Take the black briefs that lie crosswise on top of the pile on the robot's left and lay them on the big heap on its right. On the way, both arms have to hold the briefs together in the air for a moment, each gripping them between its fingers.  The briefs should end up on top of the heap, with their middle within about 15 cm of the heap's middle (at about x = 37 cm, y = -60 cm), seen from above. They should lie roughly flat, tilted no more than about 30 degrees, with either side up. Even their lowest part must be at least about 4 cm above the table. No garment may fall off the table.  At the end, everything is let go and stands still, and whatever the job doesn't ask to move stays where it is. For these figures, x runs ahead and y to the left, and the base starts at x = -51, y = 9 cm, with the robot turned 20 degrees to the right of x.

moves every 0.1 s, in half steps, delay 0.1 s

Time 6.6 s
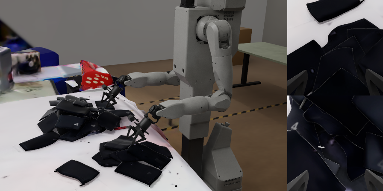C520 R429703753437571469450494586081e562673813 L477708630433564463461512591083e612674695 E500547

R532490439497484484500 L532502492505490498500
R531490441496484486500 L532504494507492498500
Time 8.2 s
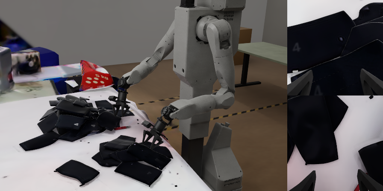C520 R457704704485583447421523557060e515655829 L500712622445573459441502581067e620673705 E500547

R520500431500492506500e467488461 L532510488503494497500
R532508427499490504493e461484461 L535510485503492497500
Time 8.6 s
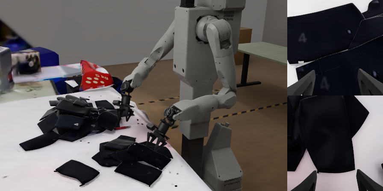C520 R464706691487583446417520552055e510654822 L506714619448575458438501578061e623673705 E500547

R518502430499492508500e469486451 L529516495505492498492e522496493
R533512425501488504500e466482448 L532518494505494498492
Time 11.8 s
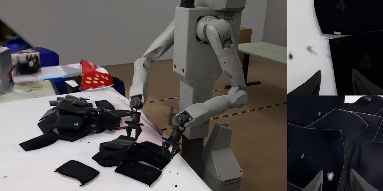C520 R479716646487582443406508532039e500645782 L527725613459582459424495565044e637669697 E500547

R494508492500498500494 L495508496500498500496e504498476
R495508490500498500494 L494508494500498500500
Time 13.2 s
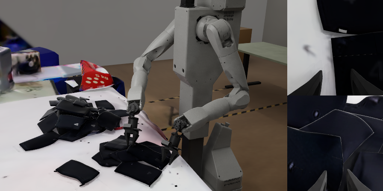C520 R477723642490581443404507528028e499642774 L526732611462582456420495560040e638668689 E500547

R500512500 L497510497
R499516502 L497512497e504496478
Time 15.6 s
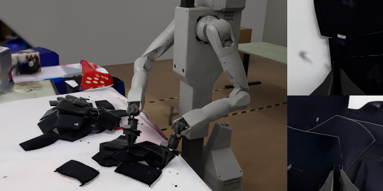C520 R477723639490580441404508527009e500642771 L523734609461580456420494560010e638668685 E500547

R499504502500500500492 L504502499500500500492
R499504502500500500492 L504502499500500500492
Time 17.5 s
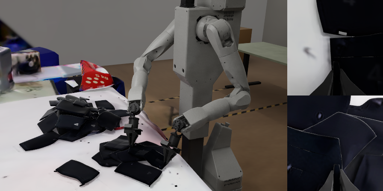C520 R478721641490582443404507527009e499642774 L525730610463582456420496560010e638668686 E500547

R484400497 L469386510497500508492e503498492
R483396500 L462380518497502508492
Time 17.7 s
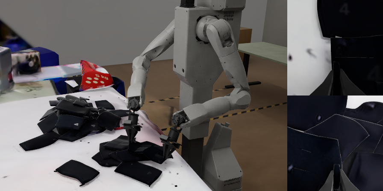C520 R477715642489582444404506528009e496640777 L524722612464582456420496560009e639668686 E500547

R483400507494500500492 L455380520499502508492
R476406521 L444392533501506509492
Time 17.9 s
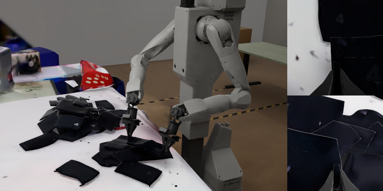C520 R475706643489582443404507528009e493639780 L523712613465582455420498560009e638668686 E500547

R467412533496504499492 L426398546504510512492
R460428541496508499492 L423416551505516515492e472506477
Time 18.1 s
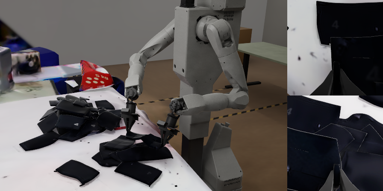C520 R473699647489582443404506528009e491637784 L519703615464582457421498562009e635669688 E500547

R457440542496510501492e467468552 L426432548505518515492e481500459
R467456539496508499492e464464547 L438446537504520512492
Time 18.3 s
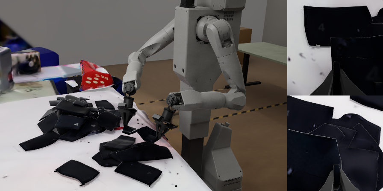C520 R469694651487582444405507531009e488635789 L512698622458583462425493566009e633670687 E500547

R457458542496508501492 L444452527501516509492
R444452544493510502492 L433454540505518510492
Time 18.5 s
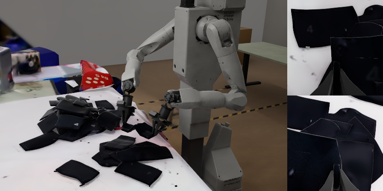C520 R467692657487583445406507534009e486633794 L509695625456583465429492570009e632669683 E500547

R453460543493508502492 L430456547506518513492e480494444
R454468547496508501492e474466550 L433456544504518512492e480490436
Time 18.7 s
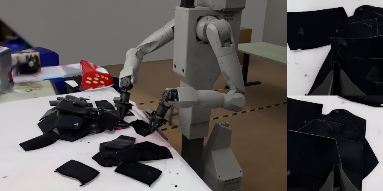C520 R462689662485582445407507536009e484631798 L503693630452583470434488574009e630669681 E500547

R451466548496510501492e472460549 L437456535501518509492
R446458545495510502492 L439458536503516510492
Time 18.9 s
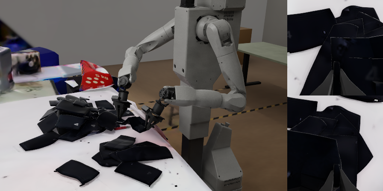C520 R460689667485582446408508538009e483629803 L498690634449582474438486577009e628668675 E500547

R440454543494510504492 L431456546505516510492e467490444
R447460547495510502492 L433460553507518511492e467484431
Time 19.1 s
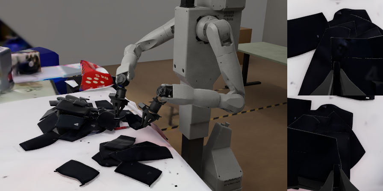C520 R455687672483582446409508541009e481626808 L493687637446581477442484580009e625668672 E500547

R452466545495510502492 L438462544503520510492
R447464549495510502492e481460546 L439456529503516510492
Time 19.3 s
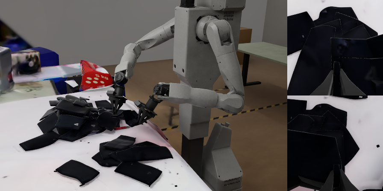C520 R452685677482582446410508543009e480625812 L488686644444581483448482584009e623667667 E500547

R441462551496510505492e481456546 L433458544506518508492e454484443
R438458548495510507492 L434464559509520510492e459478437
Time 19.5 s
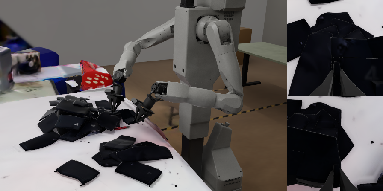C520 R449685683481582447411509545009e479623817 L483684645442581486452481586009e619666662 E500547

R437456546494512504492 L439464546505520510492
R438464550494512504492 L438458531503516510492
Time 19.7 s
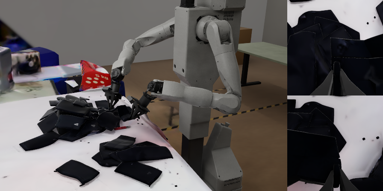C520 R445683688479582447412509547008e478620821 L478682652441580492458478588009e615665658 E500547

R440468551496510505492e492466542 L438466548506518508492e450478448
R434466553496512505492e490462541 L437468565509518510492e447474447
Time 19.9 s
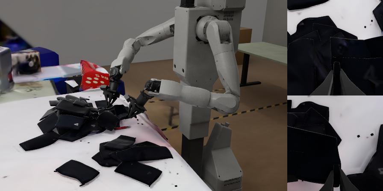C520 R441682693479582447414509550008e478618825 L473681654439579495462477590009e611663654 E500547

R428460553495512507492 L437466552506518508492
R430460547495512509492 L439460534503512510492
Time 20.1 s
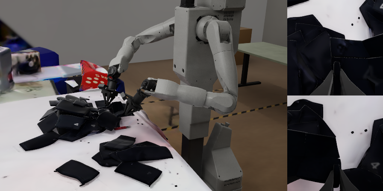C520 R438681698478583448415510552008e478615829 L468680660438579501468474591009e607661650 E500547

R431468552497512508492 L437464552506510508492e436484477
R431472556497512508492 L437474571504506506492e432486482
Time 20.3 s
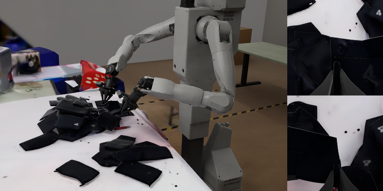C520 R434680703476582448416510554008e478614833 L462677662437577502471474592009e601660648 E500547

R433470552497512508492 L443476560503504503492
R430470554497512508492 L436466543502502505492
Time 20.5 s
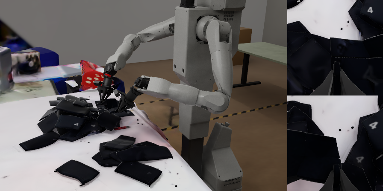C520 R430680709475582449418510556008e479612836 L458679669438578503472474592009e596659648 E500547

R430470554495510507492e498468531 L432468559506504506492e429488498
R431472552495510507492e498468529 L439478570506506506492e433482491
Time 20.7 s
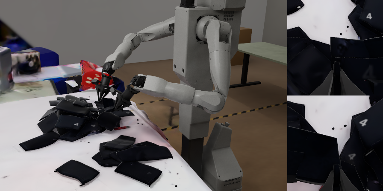C520 R425679714474582450419509558008e479611839 L452677671437578503471474592009e590659648 E500547

R432472554497510508492 L440476561504504506492
R433472551497510508492 L434470542502500507492
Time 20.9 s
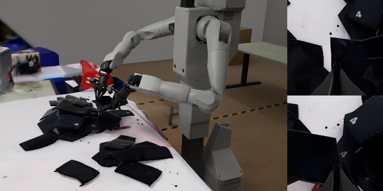C520 R421679719473582450420509560008e479608842 L448677678437578505474473593009e584658649 E500547

R437476548497510508492 L438476556502502505492e433484508
R437476552496510505492 L440480574505504504492e432482508
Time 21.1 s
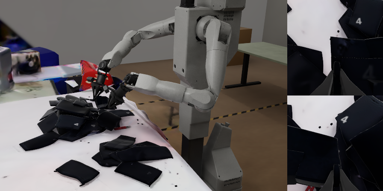C520 R416679725471582451422508562009e480607845 L442677680437578503472474592009e578657650 E500547

R439476553496510505492 L437476563504504506492
R438476550497510508492 L434468542502500507492
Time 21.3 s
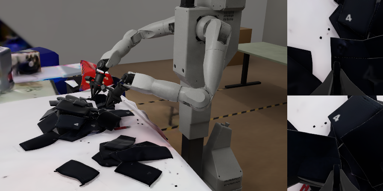C520 R412679730470582452423509563009e480606847 L438678687438578505474473593009e573656651 E500547

R438474548496510505492 L437474558504502506492
R438476548496508505492 L439480572505504504492e433482527
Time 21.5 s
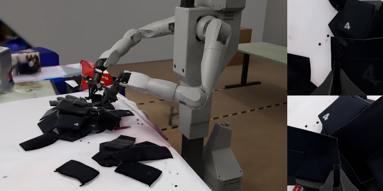C520 R408679736468582453425508566009e481605849 L432676689437578504473473593009e567655654 E500547

R441476547496508505492 L441480564504504506492e438478520
R440474549496508505492 L439476559502504505492
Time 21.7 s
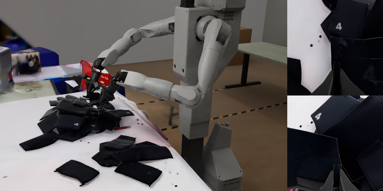C520 R403679741467583454426508567009e482604851 L428678696438578505474473593009e562654657 E500547

R442476550496508505492 L432468554504502508492
R442476545497508508492 L436472556504502506492
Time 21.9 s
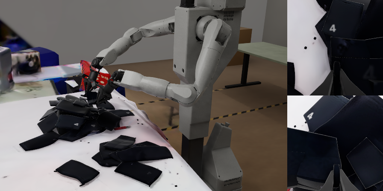C520 R399679746467582454428509569009e482603852 L422677699438578505474473593009e557653659 E500547

R444478546496508505492 L441478570504504506492
R445478546496508505492 L437478569504502506492
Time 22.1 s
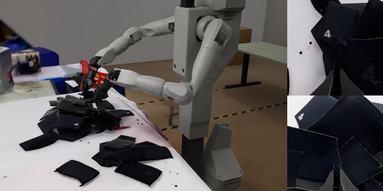C520 R395679751465582455430508571009e482602854 L417677704437578506474473593009e551651663 E500547

R446478545496508505492 L440480562
R445478546496508505492 L438474563504502506492e442472539
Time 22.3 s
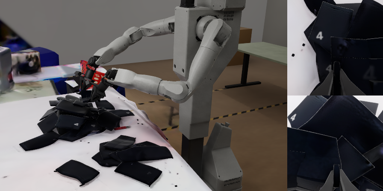C520 R390679757464582456431508572009e483602854 L412678709438578506474473593009e547650667 E500547

R446478545496506505492 L436472562502502505492e442468539
R450478540496506505492 L440472557502502505492
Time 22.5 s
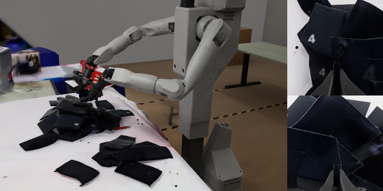C520 R386679762463582457433508574009e483601855 L408678714438578506474473593009e542648671 E500547

R463476521496504505492 L457470542504502506492
R471478511496504505492 L466474537504502508492
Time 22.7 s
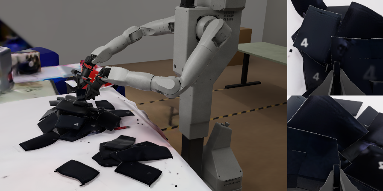C520 R382679767461582458435507575009e483601856 L403677718438578506475472593009e537645675 E500547

R472480507494502504492 L466478535502502505492
R471480509495502502492 L468486529
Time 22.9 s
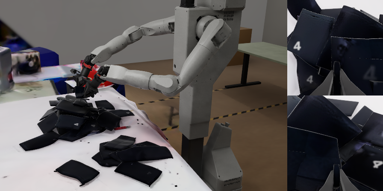C520 R381678769460582459436507576009e483600856 L400676720437577507475471593009e535644677 E500547

R474480508 L472482531
R478478501 L473472533504504508492
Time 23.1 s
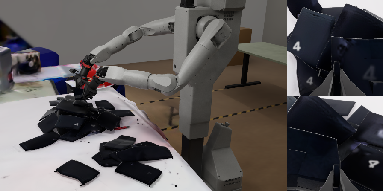C520 R379679772460582459436508577009e483600856 L399678721438578506474472593009e533643679 E500547

R481478500496502505492 L475474527504502508492
R482480498 L478478520502502505492
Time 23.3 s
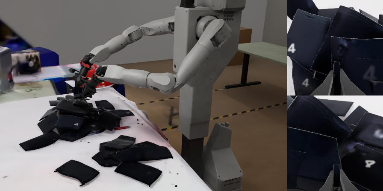C520 R377678773460582459437507577009e483600856 L397677724437578507476472593009e532642681 E500547

R482482498 L481482519
R482482498 L479478522
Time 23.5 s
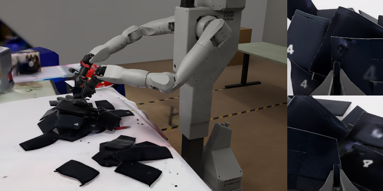C520 R377678774460582460437507577009e483600856 L396677724437578507475472593009e531641682 E500547

R482480496 L479476524502502505492
R487478489 L484476520502502507492
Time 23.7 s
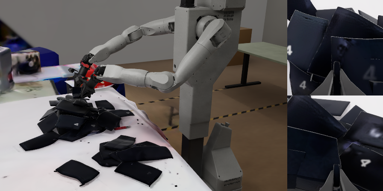C520 R376679776460582460437507578009e483600856 L395677725438578507475472593009e530641683 E500547

R488478485 L488478515502502507492
R491480484 L492480510
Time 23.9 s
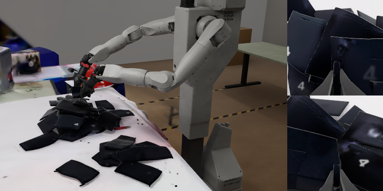C520 R375679776459582460438507578009e483600856 L394677726437578507476472593009e529640683 E500547

R491480484 L490480509
R491480484 L492480510
R491480482 L490480509
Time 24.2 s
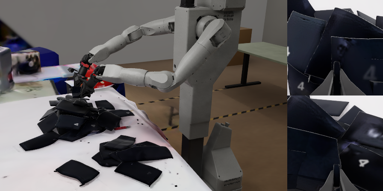C520 R375678776459582460437507578009e483600856 L394677726437577507476472593009e529640683 E500547

R494484487 L494484506
R497490490 L494488504
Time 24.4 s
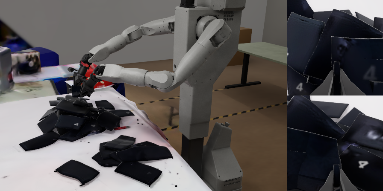C520 R374677776459581459437507578009e483599856 L393676727436577508476471593009e529640683 E500547

R500494494 L499494504
R499496496
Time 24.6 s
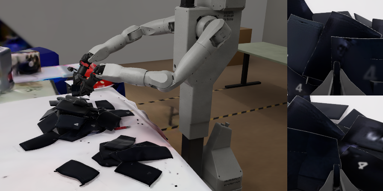C520 R374677776458581459437507578009e483599856 L393674727436576508477471593009e529640683 E500547

hold
hold
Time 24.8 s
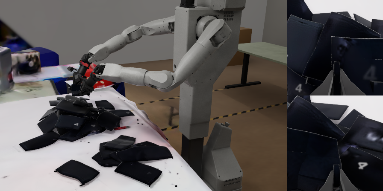C520 R374676776458581459437507578009e483599856 L393674727436576508477470593009e529640683 E500547

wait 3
R496510499 L497512497
R494520498 L494522494
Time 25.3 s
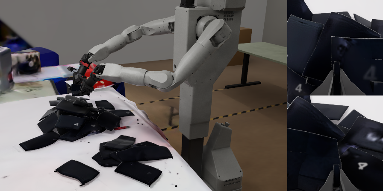C520 R374676775458581458437507577009e482599856 L393674727435576508477470593009e529640683 E500547

R491540497 L490542486
R488556498 L487552483
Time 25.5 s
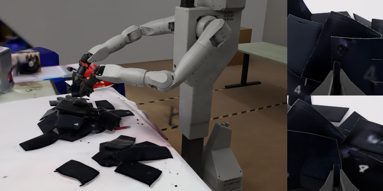C520 R372676774458580457437508577009e482600854 L392677727435575509478470593009e529639683 E500547

R484572498 L481562481
R482574496 L479562482
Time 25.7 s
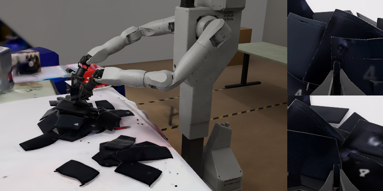C520 R370681774458580457437508577009e481602851 L391682725435575509477470593009e528639684 E500547

R485554495 L482544485
R479540493 L477530488
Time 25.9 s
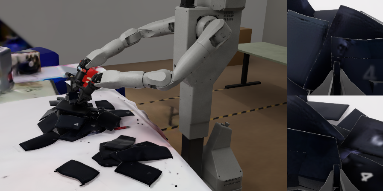C520 R369688773458580457437508577009e480605847 L389689723435576508477470593009e527638685 E500547

R475534491 L472522490
R472530496 L471518492
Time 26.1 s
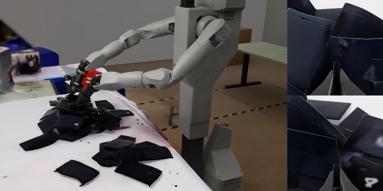C520 R367691772459580457437508577009e479606843 L387692722435576509477470593009e525637687 E500547

R479526495 L477514492
R484522497 L481514493
